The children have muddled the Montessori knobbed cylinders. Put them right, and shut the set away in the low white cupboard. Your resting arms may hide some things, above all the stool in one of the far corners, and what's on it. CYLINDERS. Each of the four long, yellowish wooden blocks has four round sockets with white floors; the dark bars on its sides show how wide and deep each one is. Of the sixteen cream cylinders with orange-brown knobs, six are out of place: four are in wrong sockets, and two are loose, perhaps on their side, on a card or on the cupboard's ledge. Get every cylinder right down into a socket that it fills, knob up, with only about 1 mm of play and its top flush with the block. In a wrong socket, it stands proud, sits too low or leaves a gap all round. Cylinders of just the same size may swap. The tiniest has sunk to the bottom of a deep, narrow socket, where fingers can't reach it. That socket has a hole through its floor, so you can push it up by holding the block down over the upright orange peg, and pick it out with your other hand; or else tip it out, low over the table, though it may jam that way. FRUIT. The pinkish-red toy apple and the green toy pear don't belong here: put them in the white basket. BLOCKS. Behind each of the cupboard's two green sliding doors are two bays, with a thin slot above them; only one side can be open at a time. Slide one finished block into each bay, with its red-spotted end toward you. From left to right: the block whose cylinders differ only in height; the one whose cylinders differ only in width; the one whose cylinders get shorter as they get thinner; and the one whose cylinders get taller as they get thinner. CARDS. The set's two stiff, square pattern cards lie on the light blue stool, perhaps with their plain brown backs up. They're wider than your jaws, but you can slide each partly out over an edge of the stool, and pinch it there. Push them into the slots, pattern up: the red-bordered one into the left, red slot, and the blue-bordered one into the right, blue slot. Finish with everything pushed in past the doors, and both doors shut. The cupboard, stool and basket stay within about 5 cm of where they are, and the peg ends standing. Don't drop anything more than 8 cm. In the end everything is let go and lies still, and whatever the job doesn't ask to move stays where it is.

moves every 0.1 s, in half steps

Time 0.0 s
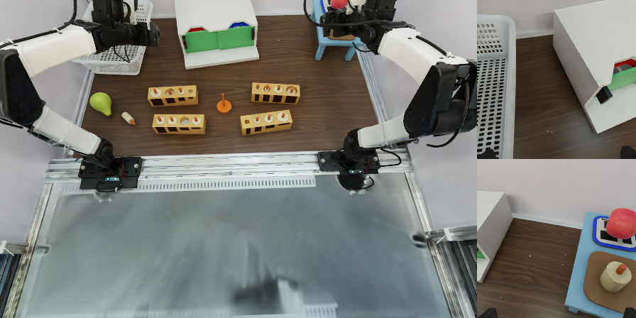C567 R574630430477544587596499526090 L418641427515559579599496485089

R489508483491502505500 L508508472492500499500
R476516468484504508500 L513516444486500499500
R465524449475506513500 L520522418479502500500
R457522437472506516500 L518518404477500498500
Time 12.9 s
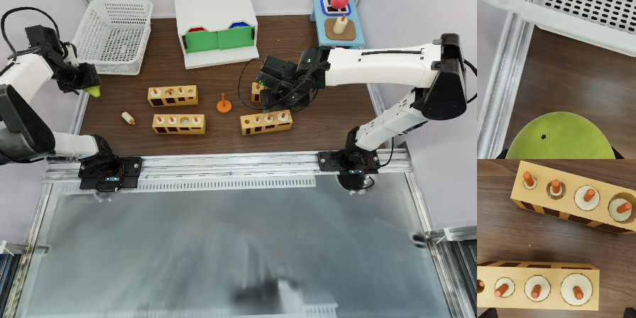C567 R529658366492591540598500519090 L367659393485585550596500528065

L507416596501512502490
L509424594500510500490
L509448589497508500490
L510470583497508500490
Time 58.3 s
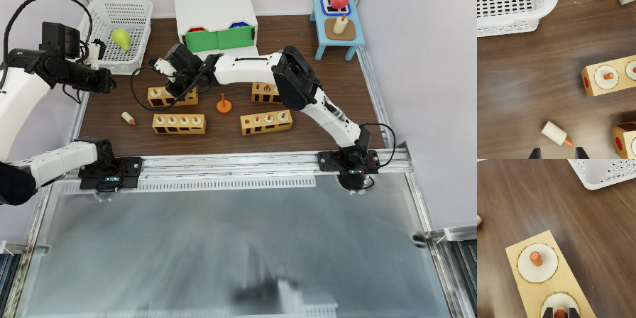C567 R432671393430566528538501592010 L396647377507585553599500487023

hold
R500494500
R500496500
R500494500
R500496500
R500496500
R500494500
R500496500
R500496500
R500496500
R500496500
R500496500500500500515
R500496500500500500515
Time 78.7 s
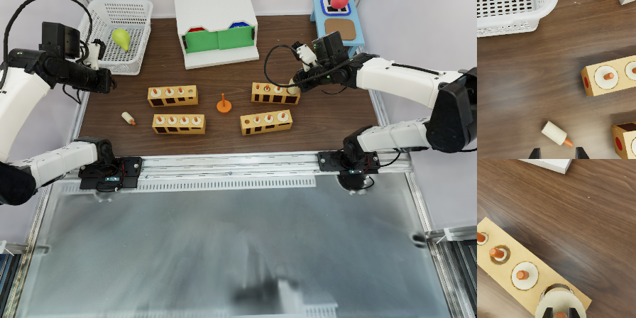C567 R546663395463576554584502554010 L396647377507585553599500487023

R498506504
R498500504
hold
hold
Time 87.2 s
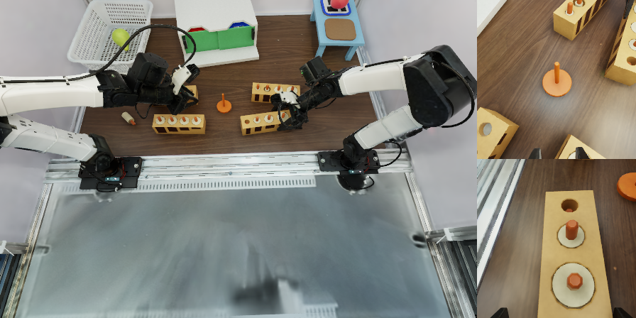C567 R528677362427566483483506598074 L461656370560568542556500417023

R494518518508502506500
R494512518508502506500
R496514514507502505500
R496514514507502505500
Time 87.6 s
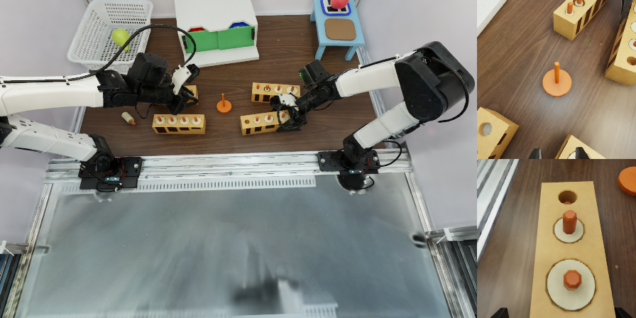C567 R528680363426566484483505598074 L461656370560568542556500417023

R495514512505502503500
R496516511505502503500
R496510511505502503500
R496504511505502503500
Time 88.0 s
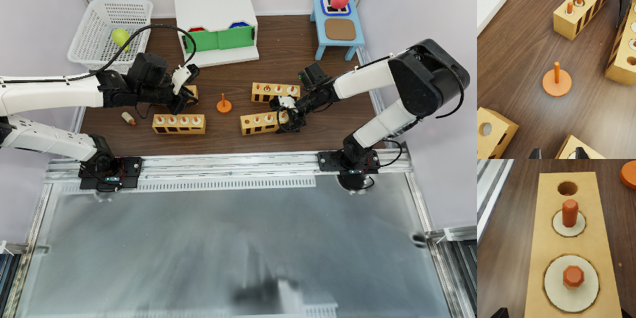C567 R527683363426565484483505598074 L461656370560568542556500417023

R496500511
R496498511
R498500510
R499500508
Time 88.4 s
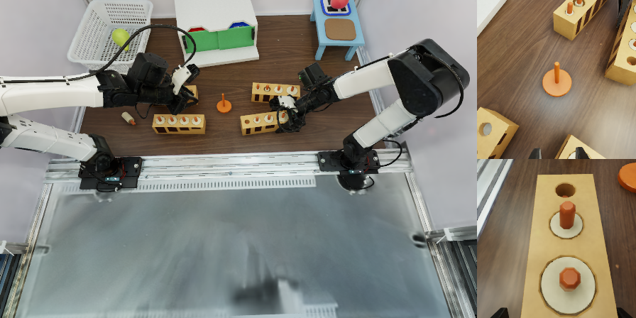C567 R527682364425565485483503599074 L461656370560568542556500417023

R501500507
R500500506
hold
hold
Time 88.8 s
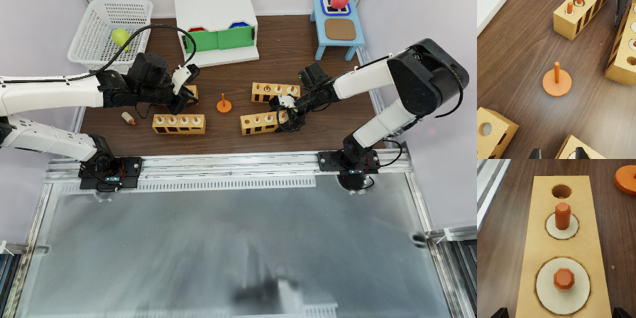C567 R527682364425565486484502599074 L461656370560568542556500417023

hold
R503500500499500498460
R503502500499500498460
R502502499499500498460
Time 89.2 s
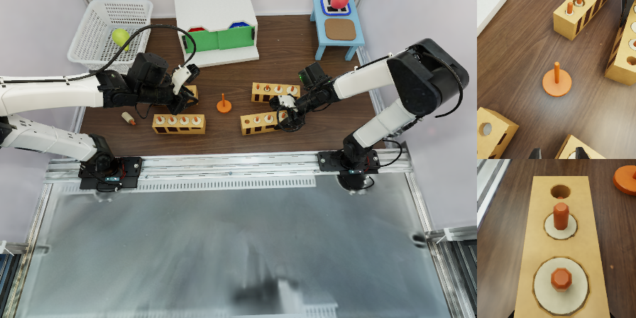C567 R527682365425564487484502599052 L461656370560568542556500417023

R502500499499500498460
R502502499499500498460
R502500499499500498460
R502474499
R502448499
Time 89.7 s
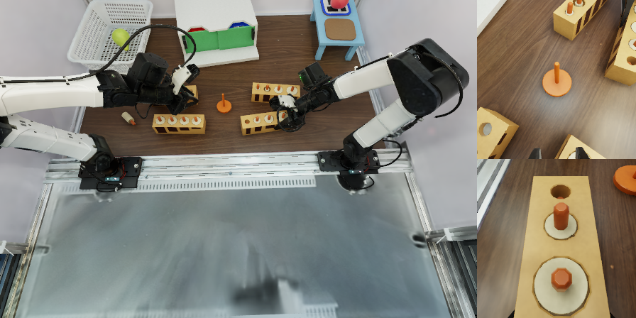C567 R527682364425565486484503599052 L461656370560568542556500417023

R500424500
R495408504
R487418513506498508490
R486438514508498509490
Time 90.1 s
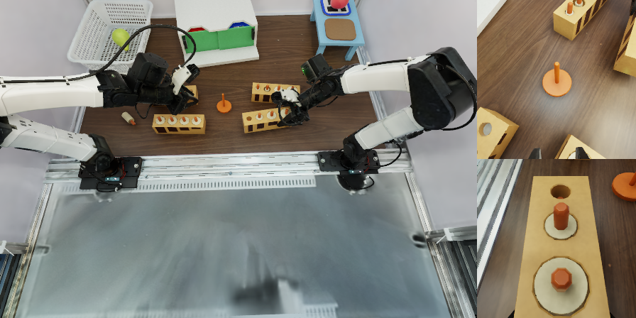C567 R529675363427567485485506599052 L461656370560568542556500417023

R488460510506498508490
R488466510508498509490
R483464517512498511490
R481462518513498513490
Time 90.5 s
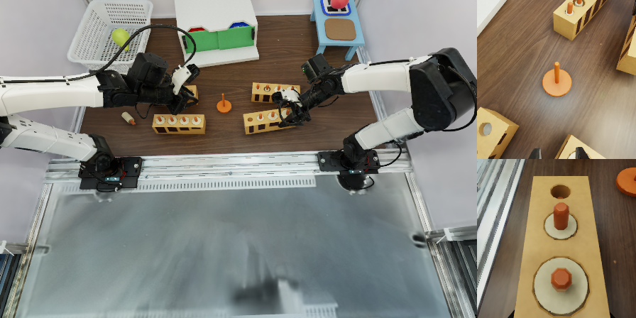C567 R530675362428568483485509599052 L461656370560568542556500417023

R480464520513498513490
R483468517512498511490
R488480510506498508490
R493490504502498506490
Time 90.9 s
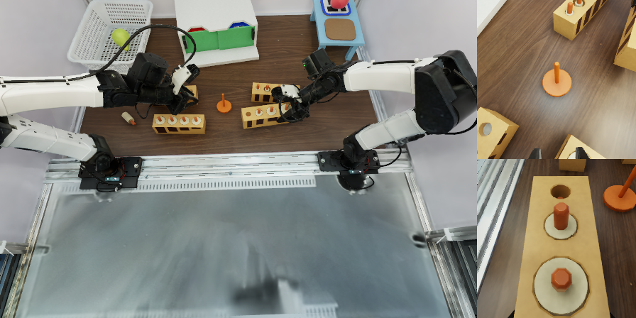C567 R528671365426566487485503599052 L461656370560568542556500417023

R494496500
R496498498
R497498497
R497500497
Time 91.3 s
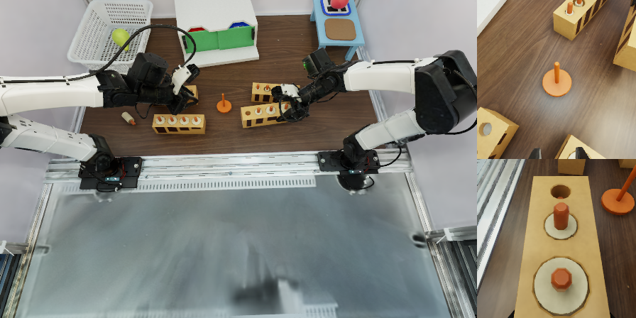C567 R527670365425565487485502599052 L461656370560568542556500417023

R499502496
R500502497
R500504497
R502504496
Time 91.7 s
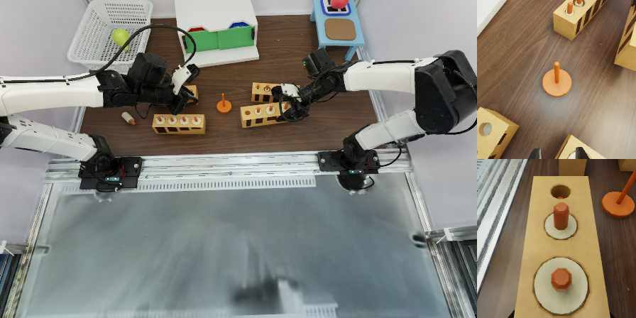C567 R527670365425564487484502599052 L461656370560568542556500417023

R502504496
R503504497
R502504499
R503504497
R502504499
R503504497
R500504497
R495476504
R489446509499504498490
R479406518499508498490
R472376526503512500490
R454382539502520499490
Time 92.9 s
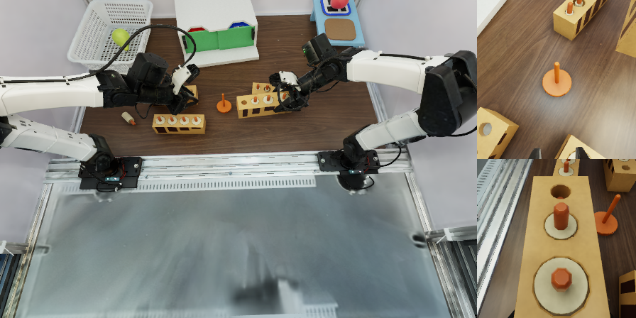C567 R523657368423562488485500599052 L461656370560568542556500417023

R443406550498528494490
R438464560492536491490
R441506563491538489490
R450528565495538491490
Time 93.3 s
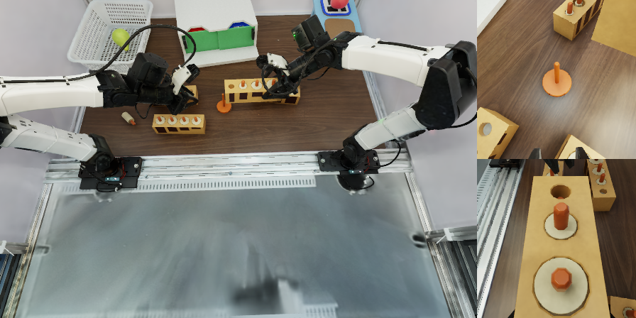C567 R514651373423564492494505600052 L461656370560568542556500417023

R462516558502532493490
R468506555510528499490
R471502550513522503490
R472504547513520503490
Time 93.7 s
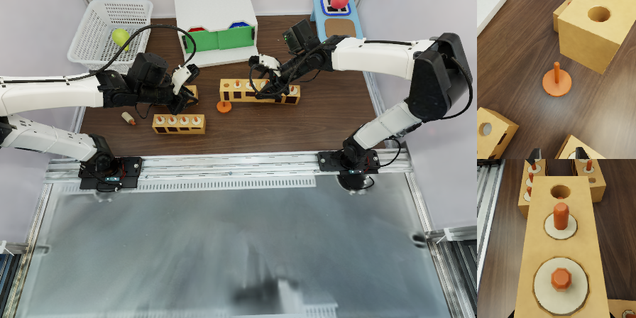C567 R510655377425566497502508600052 L461656370560568542556500417023

R476510543511518501490
R483508535511516501490
R487508532511514501490
R491508526511512501490
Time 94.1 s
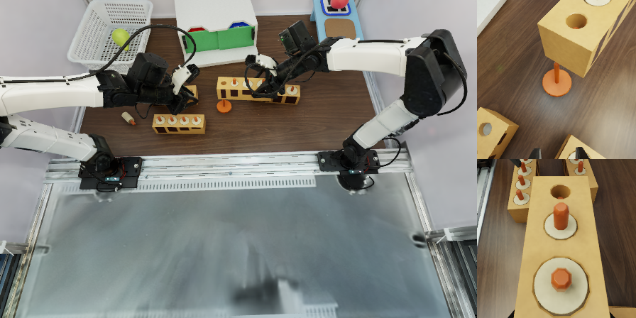C567 R508656379424565499505507600052 L461656370560568542556500417023

R492516522508510501490
R495524519507510499490
R497524518507510499490
R497516518509510498490
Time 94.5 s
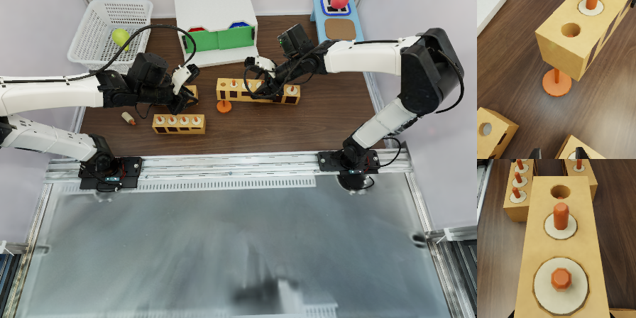C567 R507659380424565500506507600052 L461656370560568542556500417023

R497506518510510499490
R495502519510510499490
R497502518510510499490
R499504517509510498490
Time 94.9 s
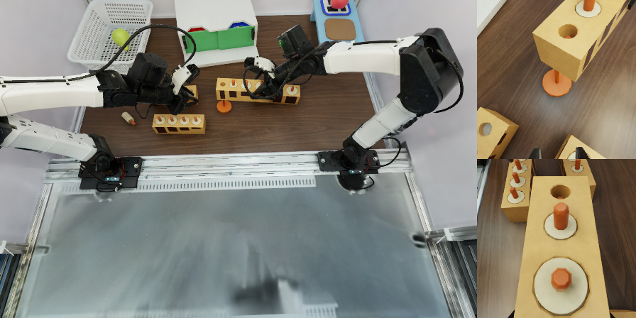C567 R507659380424565501506506600052 L461656370560568542556500417023

R500502516507508499490
R500500513504506499490
R501498510
R500498506
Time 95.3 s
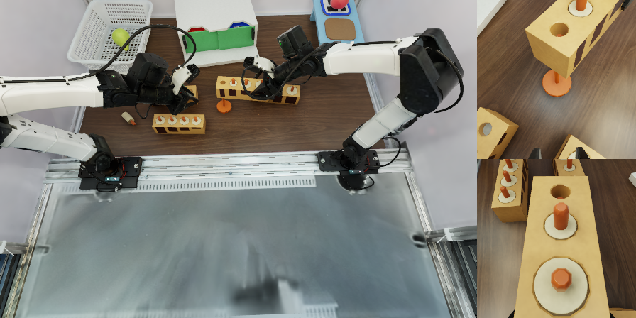C567 R507660382424565505509503599052 L461656370560568542556500417023

hold
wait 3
R497502500
R496506501
R494510502
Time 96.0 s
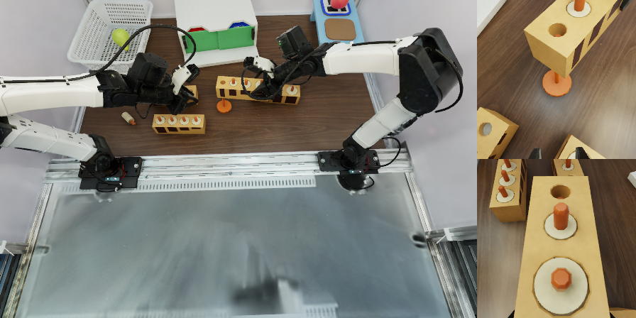C567 R507660382425565505510503599052 L461656370560568542556500417023

R493512501
R494508500
R496504498
R497502497
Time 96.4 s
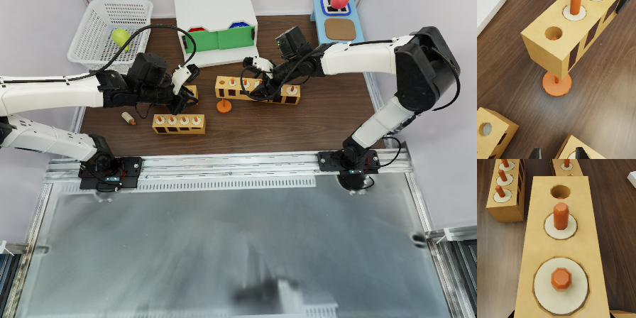C567 R506661383424565505510503599052 L461656370560568542556500417023

R499504496
R499504496
R499504496
hold
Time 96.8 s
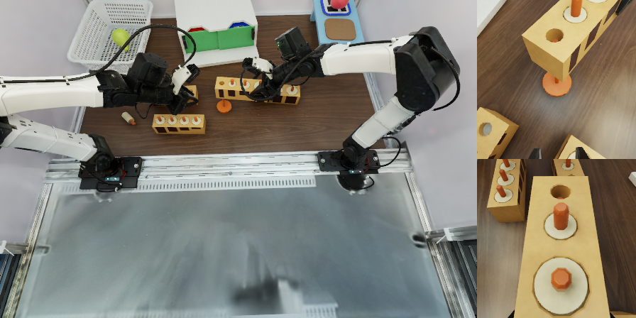C567 R506661383424565505509503599052 L461656370560568542556500417023

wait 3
R501502502
R501506502
R500508500
R500510500
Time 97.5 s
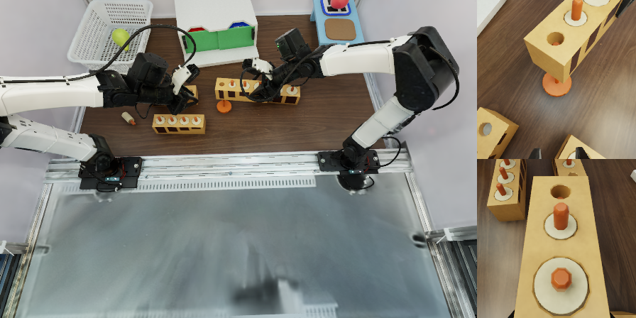C567 R506662382425565505509504599052 L461656370560568542556500417023

R500508500
R498504501
R498504501
R500504503
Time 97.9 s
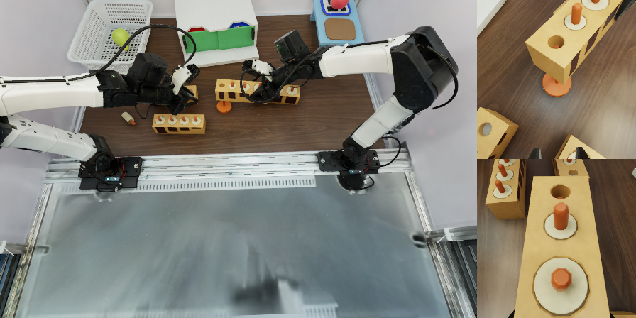C567 R506663382425565505509504599052 L461656370560568542556500417023

R498506501
R498506501
R498510501
R500514500
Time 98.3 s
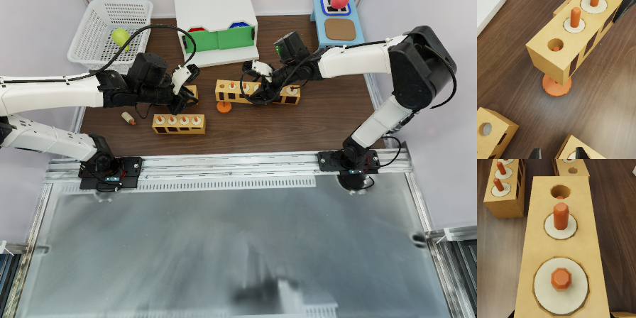C567 R506664382424565505509504599052 L461656370560568542556500417023

R500514500
R500514500
R500512503
R500512503
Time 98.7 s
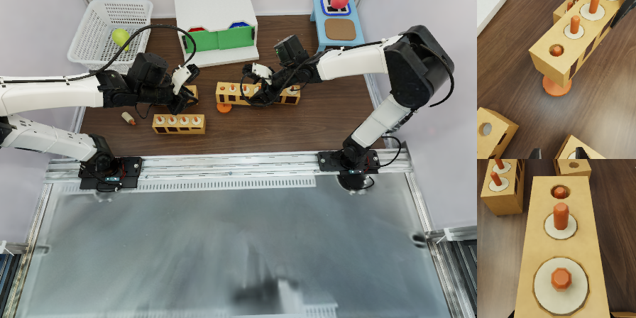C567 R506667382425565505509504599052 L461656370560568542556500417023

R500514503
R500516503
R498514501
R498514501
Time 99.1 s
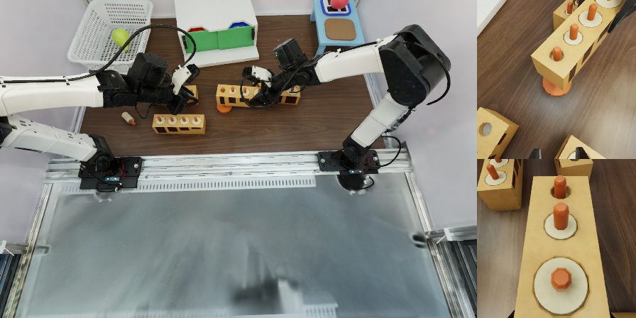C567 R506670382425566505509504599052 L461656370560568542556500417023

R500514503
R500514503
R500514503
R500514503
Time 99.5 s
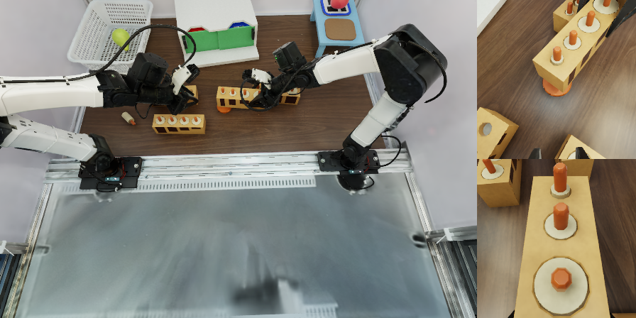C567 R506673382425566505509504599052 L461656370560568542556500417023

R500508503
R500504503
hold
hold
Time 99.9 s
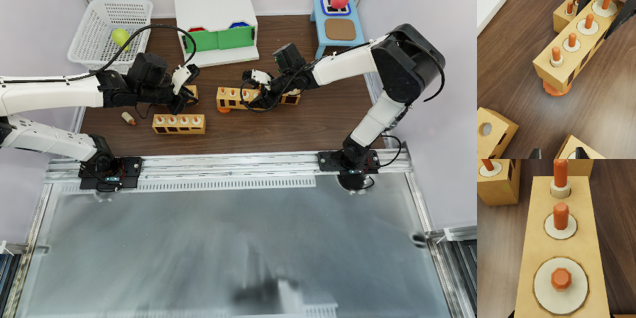C567 R506673382424565505509504599052 L461656370560568542556500417023

hold
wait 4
L525498518
L550494534
L560492541
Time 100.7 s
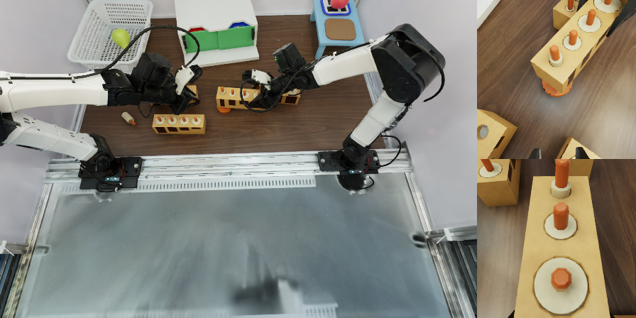C567 R506673382424565505509503600052 L463658372559570540556500417023

L575478552
L580468555504500492500
L584468557504500492500
L570474546503500495500
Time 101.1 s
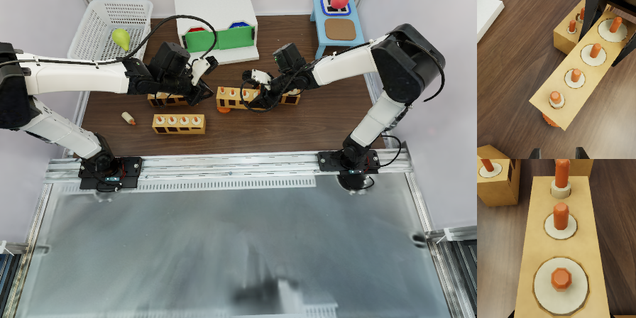C567 R506673382424565505509503600052 L474657379559570540556500417023

L558488538503500495500
L548498533
L545504532
L537500526
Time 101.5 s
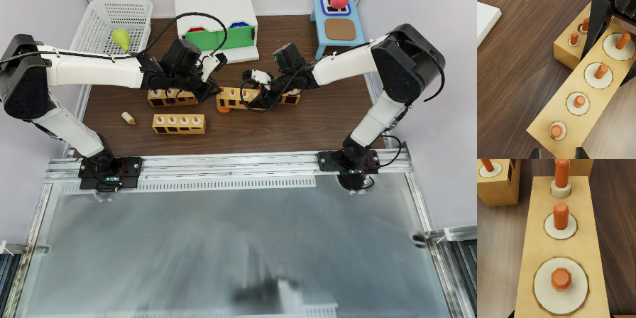C567 R506673382424565505509503600052 L480659383558571540556500417023

L528498521503500495500
L521498516505500493500
L519502513503500495500
L515508511
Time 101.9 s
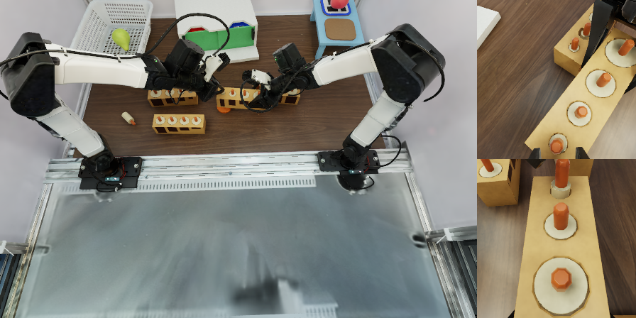C567 R506673382424565505509503600052 L482660384559569541556500417023

L512514508
L509518508
L508522506
L505522503
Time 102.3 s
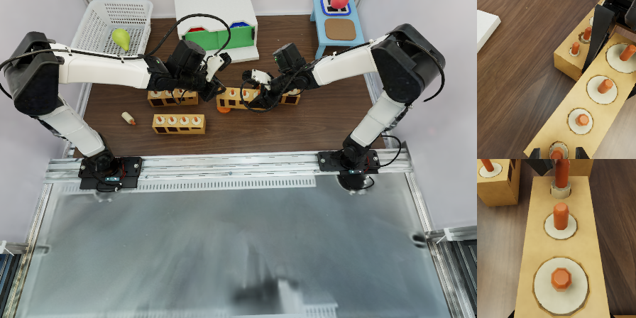C567 R506673382424565505509503600052 L483660385560568541556500417023

L501520502
L500518500
L498516501
L500518500
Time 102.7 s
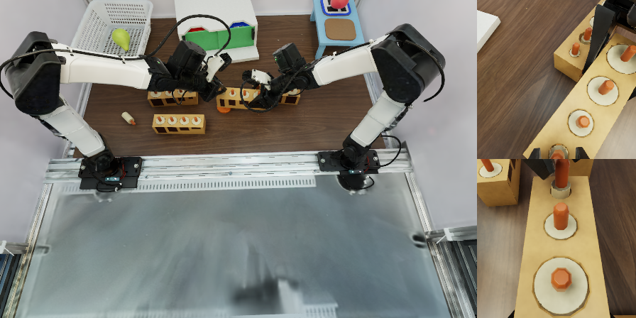C567 R506673382424565505509503600052 L483661385561568542556500417023

L498518501
L497516500
L497510500
hold
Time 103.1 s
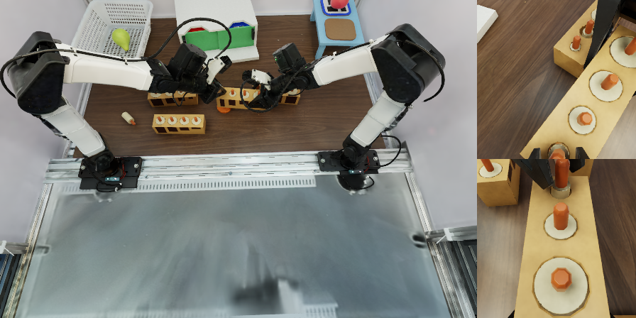C567 R506673382424565505509503600052 L483663385560569541556500417023

hold
hold
L500500500500500500476
L502500499500500500476
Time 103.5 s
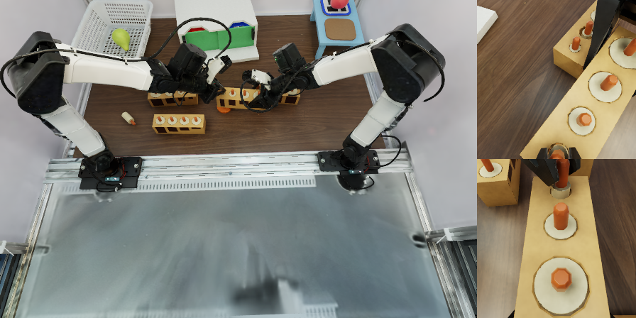C567 R506673382424565505509503600052 L483663385560569541556500417011

L502500499500500500487
L500500500500500500492
L500500503500498500492
L500500500500500500492
L500484500
L500470500
L501450502
L500430500
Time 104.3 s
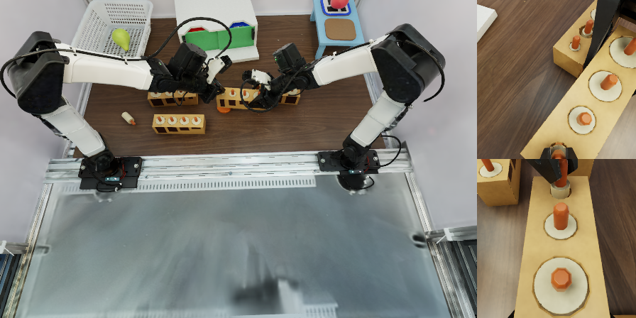C567 R506673382424565505509504600052 L483662385559570540556500417009

L501432502
L501440502
L498454501
L498462501
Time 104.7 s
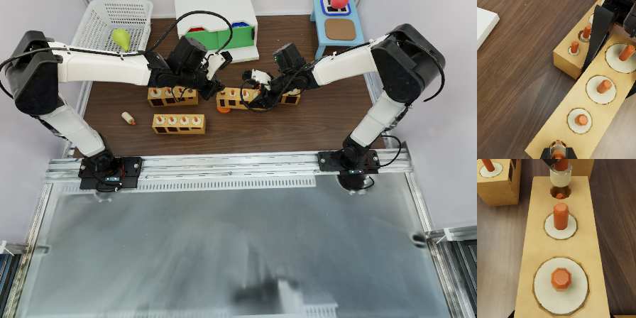C567 R506673382424565505509504600052 L483659385559571540556500417009

L501460502503500495492
L504458502505500493492
L505460503505500493492
L505468503503500495492
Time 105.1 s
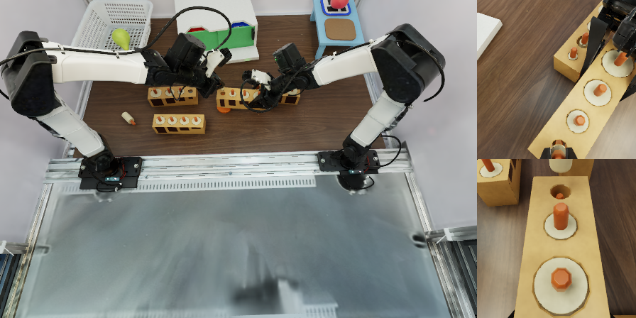C567 R506673382424565505509504600052 L483655385560569541556500417009

L503484503
hold
L496510498
L499508498
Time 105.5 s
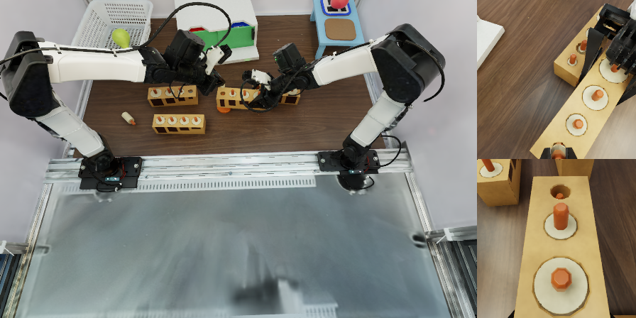C567 R506673382424565505509504600052 L483653385560568541556500417009

L499506498
L499506498
L499506498
L499506498
L499506498
L499506498
L499506498
L499506498
L499506498
L499506498
L499506498
L499506498
L497506500
L476490487
L456474472
L452464467
R500488500 L443452459
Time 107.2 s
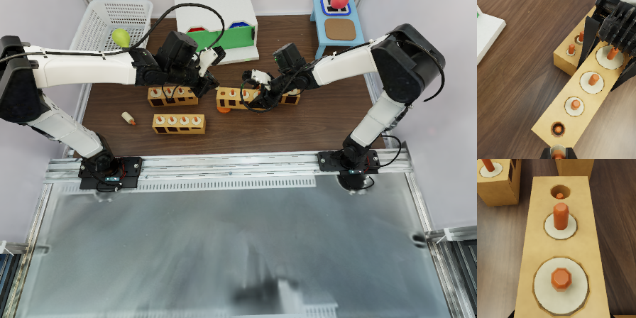C567 R506673382424565505509504600052 L478650382561568541556500417009

R500474500 L438456458
R500462500 L425472448
R497458503 L441484461
R492438506505500503490 L442488462
